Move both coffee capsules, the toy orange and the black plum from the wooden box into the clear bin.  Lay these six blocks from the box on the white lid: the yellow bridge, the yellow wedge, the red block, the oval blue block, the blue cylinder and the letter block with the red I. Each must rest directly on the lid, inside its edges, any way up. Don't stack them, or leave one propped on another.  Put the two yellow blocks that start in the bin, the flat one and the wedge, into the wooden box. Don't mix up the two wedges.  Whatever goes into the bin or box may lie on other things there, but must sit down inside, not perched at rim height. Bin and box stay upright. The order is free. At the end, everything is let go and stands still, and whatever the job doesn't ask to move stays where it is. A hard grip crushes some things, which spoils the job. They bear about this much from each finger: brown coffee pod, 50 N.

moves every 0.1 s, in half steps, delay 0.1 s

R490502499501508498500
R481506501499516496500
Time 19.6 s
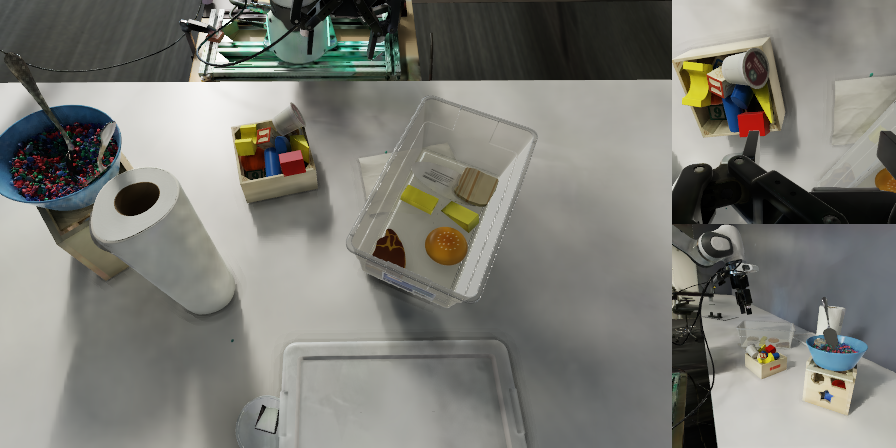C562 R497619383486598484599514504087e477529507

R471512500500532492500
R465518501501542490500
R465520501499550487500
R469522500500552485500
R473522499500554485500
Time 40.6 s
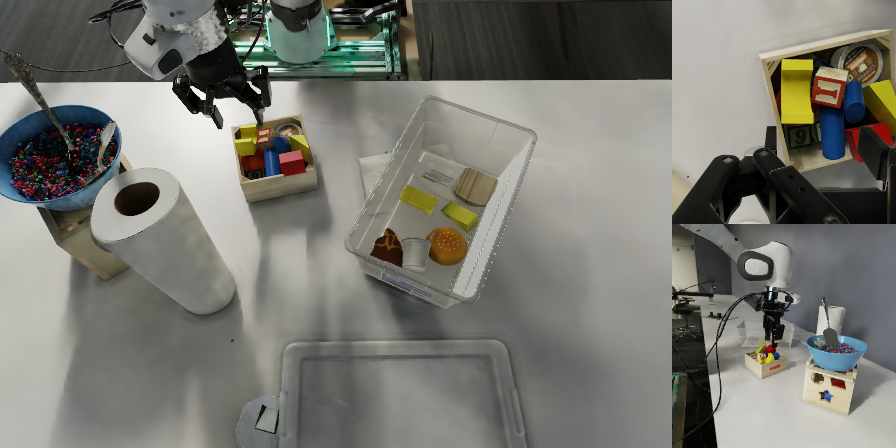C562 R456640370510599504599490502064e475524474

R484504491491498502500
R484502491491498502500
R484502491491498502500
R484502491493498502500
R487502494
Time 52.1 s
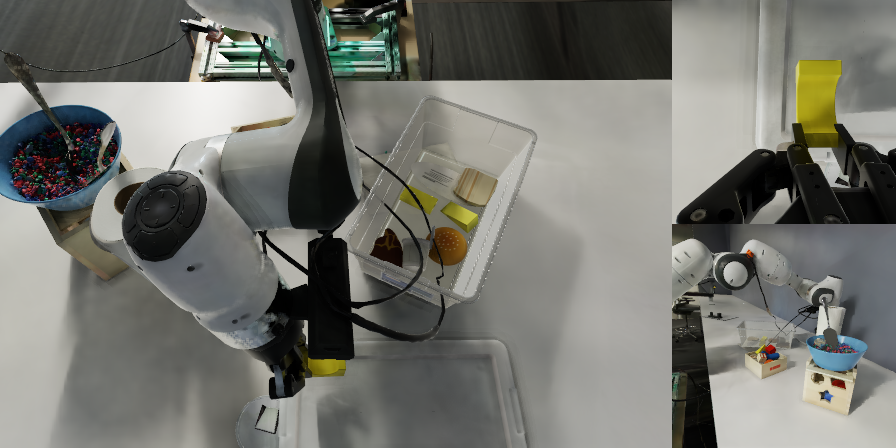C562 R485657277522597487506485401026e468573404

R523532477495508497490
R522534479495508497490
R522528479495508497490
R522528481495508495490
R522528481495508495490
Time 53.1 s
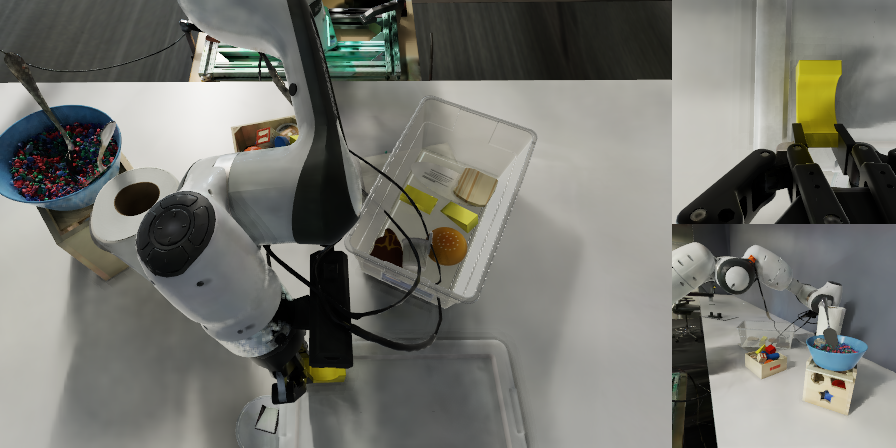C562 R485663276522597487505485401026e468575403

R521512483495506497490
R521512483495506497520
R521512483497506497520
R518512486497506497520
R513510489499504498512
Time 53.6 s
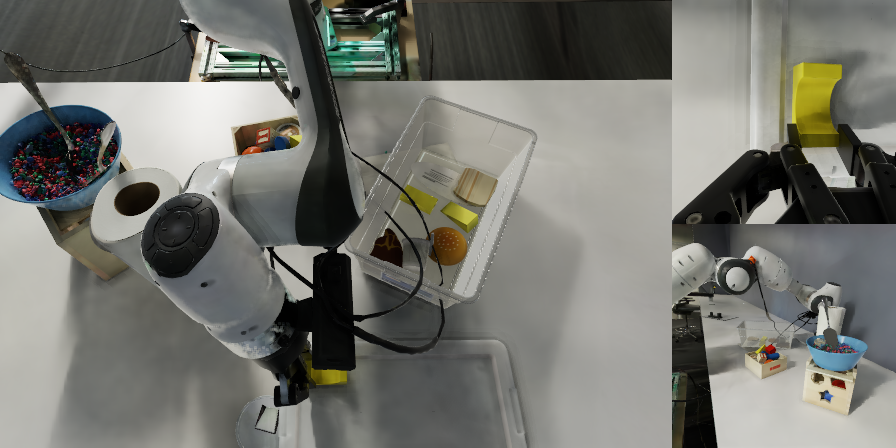C562 R486664275523596485504484401039e468576403

R506504491
R500500494
R497498497
R496498499
hold
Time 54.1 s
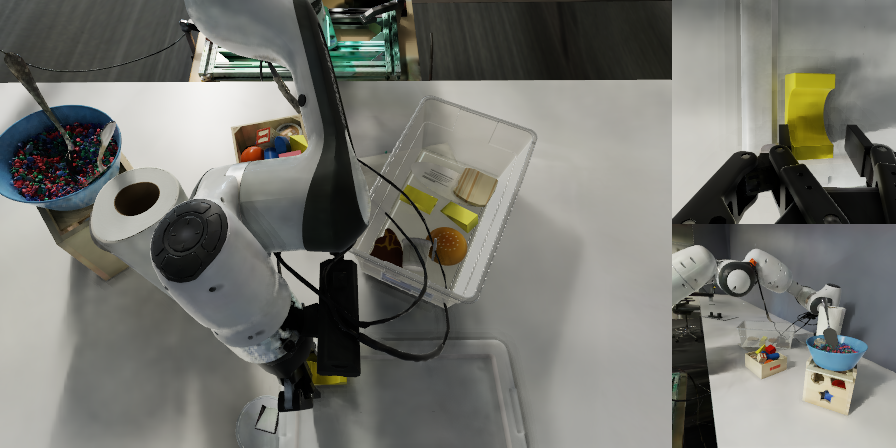C562 R487665274523596484502483401046e469578402

hold
R501500504
R501500504
R501500504
R501500504
R501500504
R501500504
R501498504
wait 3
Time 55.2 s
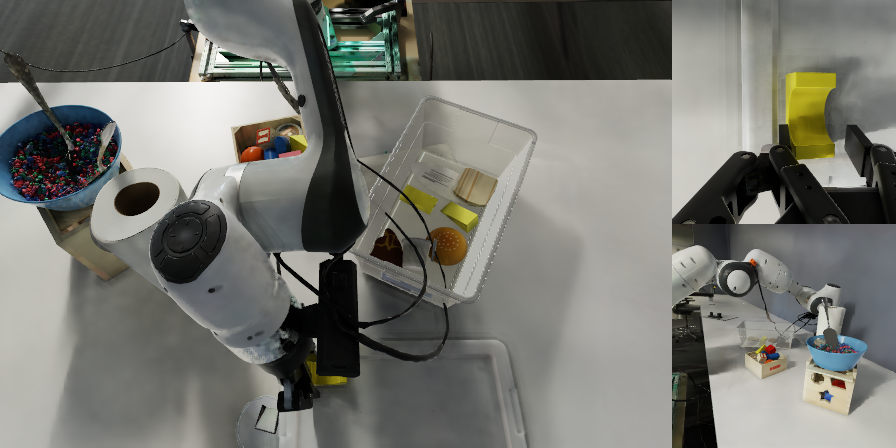C562 R487665274523596484502484401046e469578402

hold
R495478505
R490456508
R489424511
R490396514
R490372530504500499519
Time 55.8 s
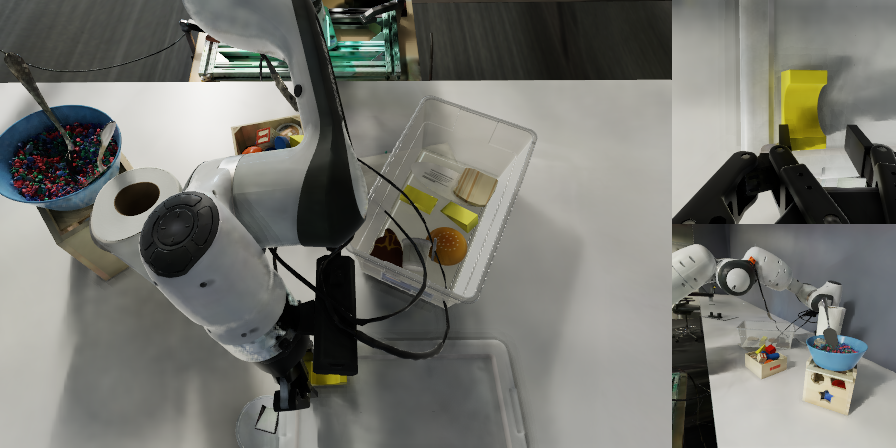C562 R486658274523596484502483401046e469574404

R489358547508502500519
R484364574510502501517
R478374596512502501507
R475406609513502499500
R473434617515504500500
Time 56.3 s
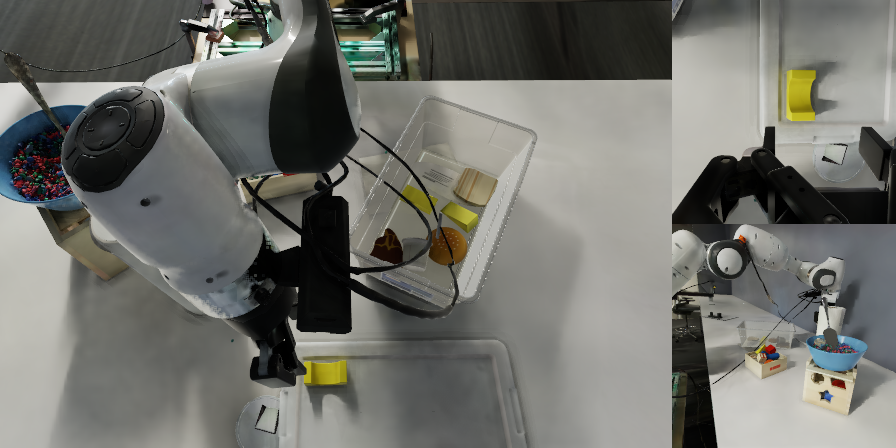C562 R484633282523597488502487401066e468562410

R472454619512504501500
R481476594510502501500
R482484599510502501500
R480488604510500501500
R475486615510500501500
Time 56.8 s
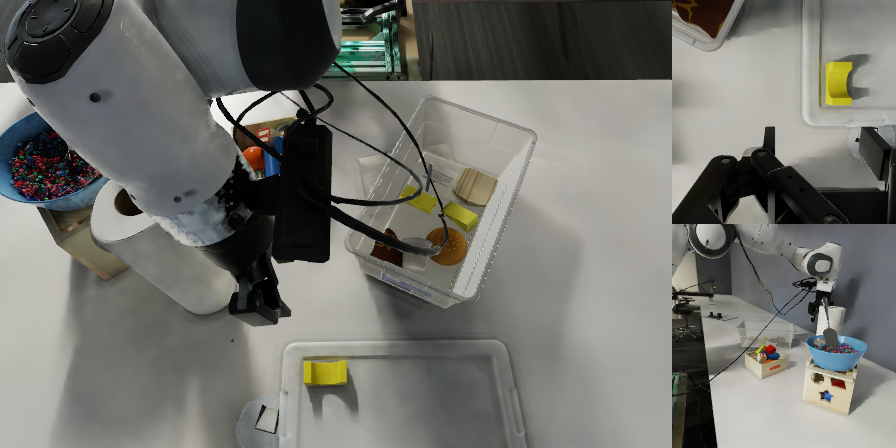C562 R481626296523597494500494400066e467549420

R478488596508500500500
R477488601508500502500
R475492607508500502500
R475496617510498501500
R478498598508498500500
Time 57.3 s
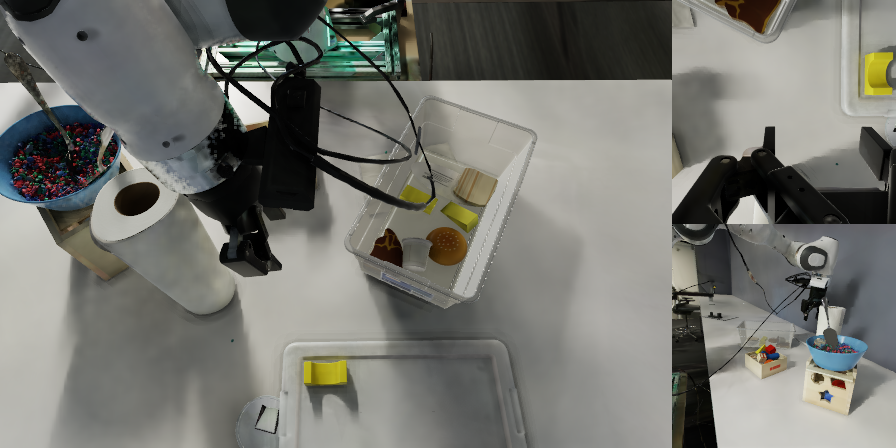C562 R478623309523597499499499400066e466542428

R475502601508498500500
R474506605508498500500
R471510616508500500500
R476508595
R475510601506500502500
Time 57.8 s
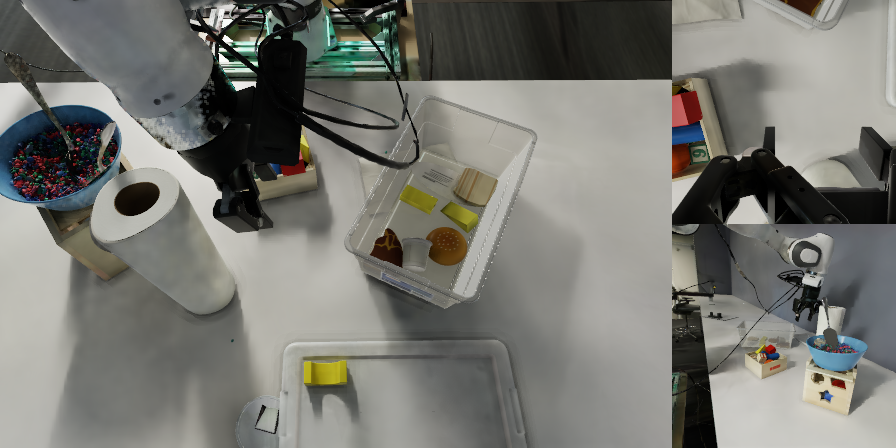C562 R473623324523597505499505400066e467535439

R476512605506498502500
R473518617508498500500
R478514596
R478518598504500499500
R477522601504500499500
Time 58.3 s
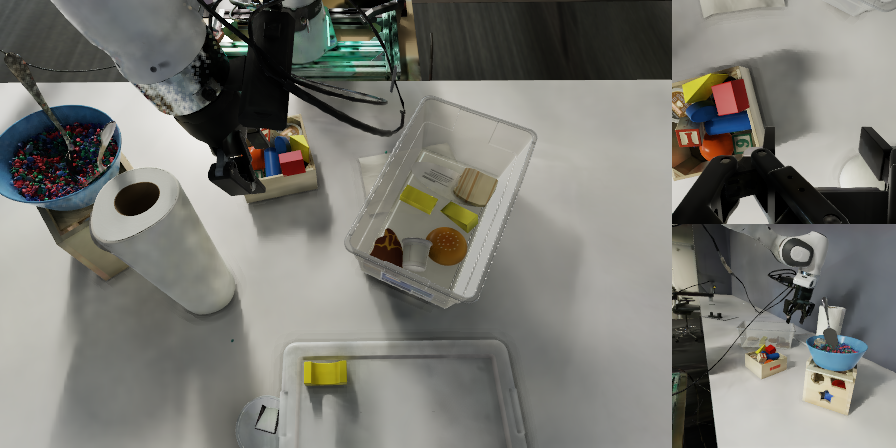C562 R470624337522597509499510400066e467531447

R474528613506500500500
R479524594
R479528594504498501500
R478534596
R476540603504498501500
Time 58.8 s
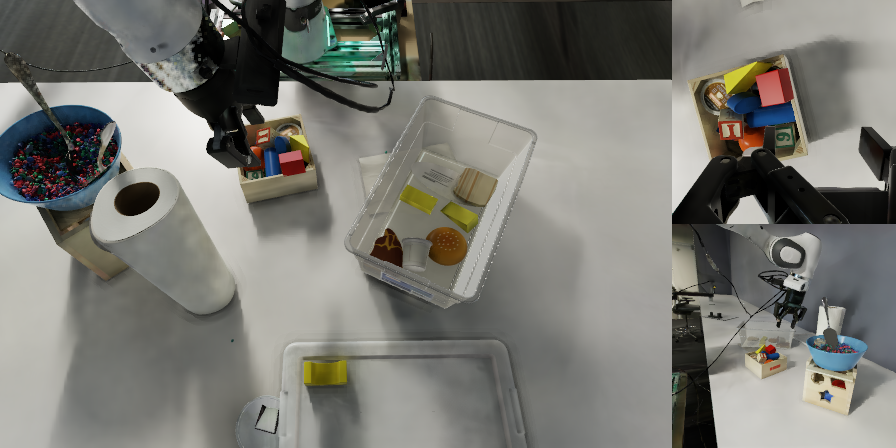C562 R467628351523596514499515401066e468528455

R477536585
R477538577
R480538567498500501500
R481540561
R480538557
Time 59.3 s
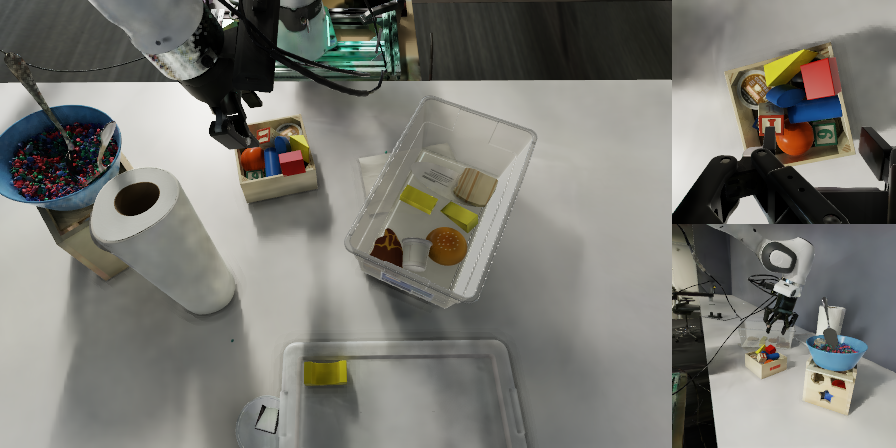C562 R465633363523595519499519402066e469526461

R483532547
R485528541
R487526534495500503500
R487526532
R488526530
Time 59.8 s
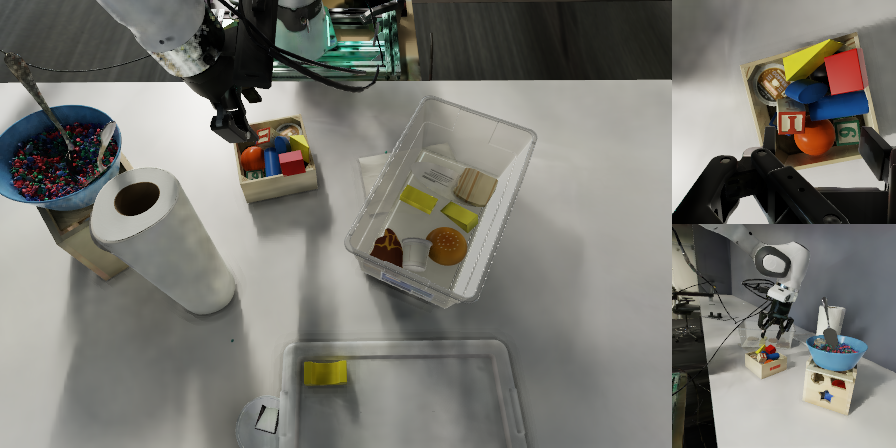C562 R463636369523595519499520402066e470525464

R486526529
R486526529495498503500
R487522525495498503500
R486518521493498502500
R487514517493498502500
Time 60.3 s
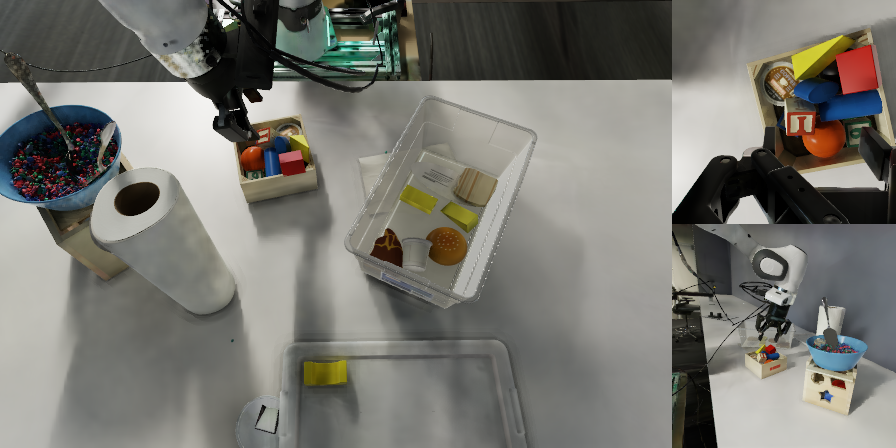C562 R463639371523595520498521402066e470525465

R488514515493500502500
R488512515493500502500
R490512514495500503500
R492510514
R495508511
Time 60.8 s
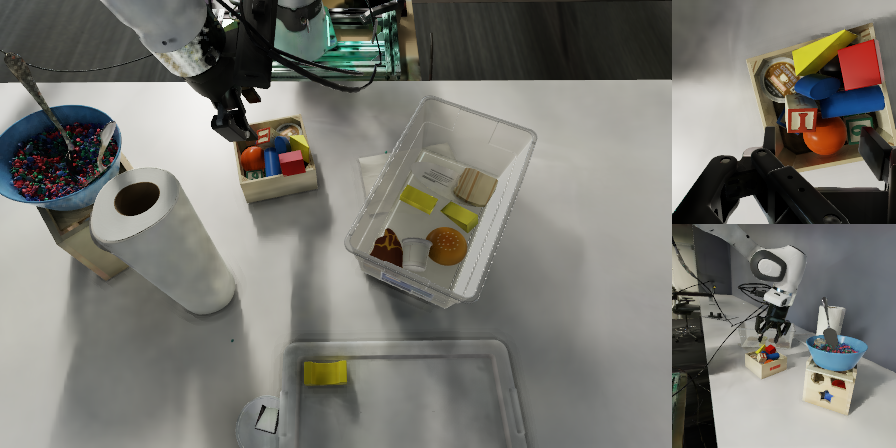C562 R462640372523596518498519402066e470525466

R496504507
hold
hold
hold
hold
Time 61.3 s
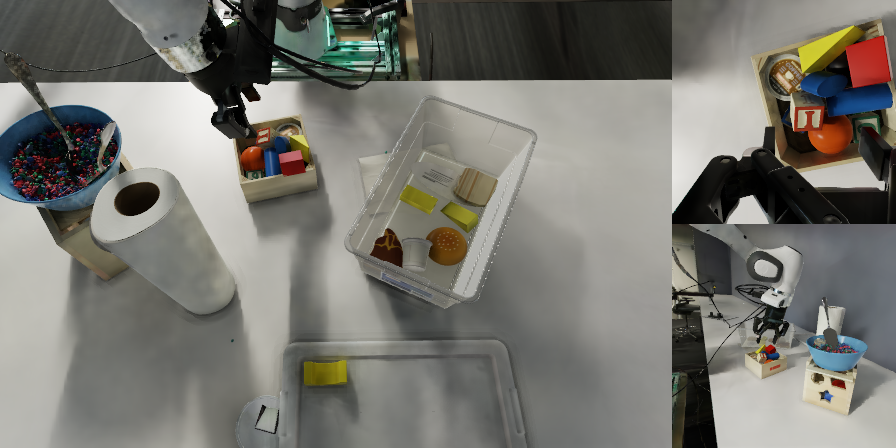C562 R461640373522596517498518402066e471525468

hold
hold
hold
hold
hold
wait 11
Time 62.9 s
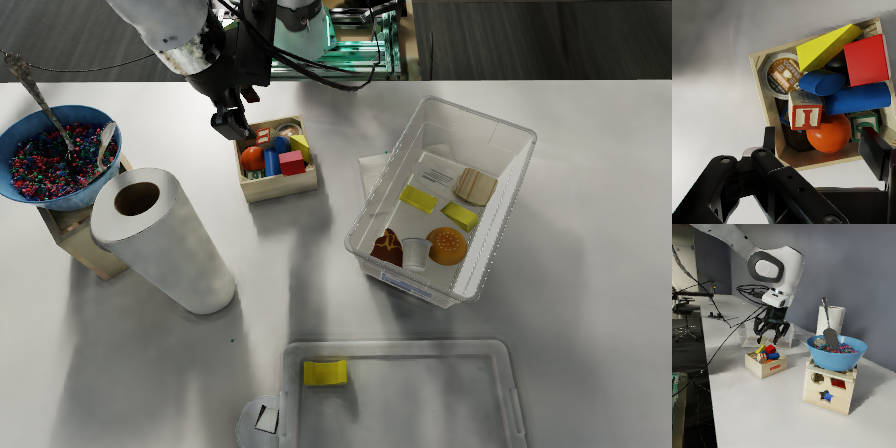C562 R461641373522596518498518402066e470525467

hold
R503514505499502498488
R506528508499504498488
R511546511499504498491
R515556512
R516548510
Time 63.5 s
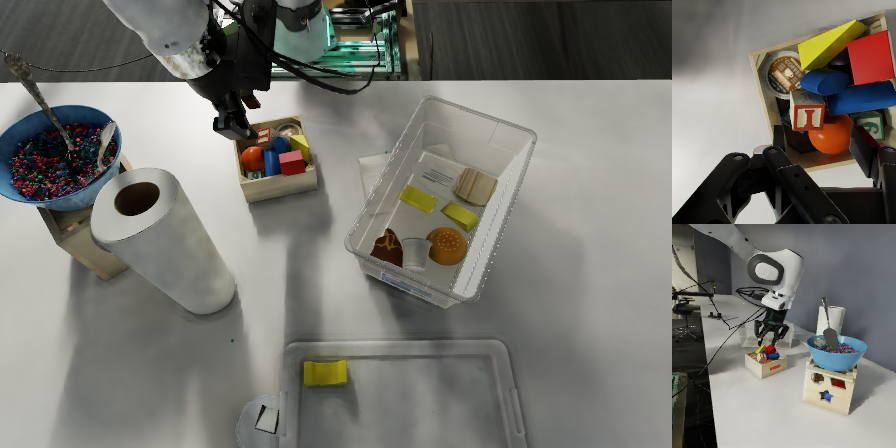C562 R461644374522596518498519402054e470525466

R519542507
R522534504
R524530502
R524528504495502497500
R524526504
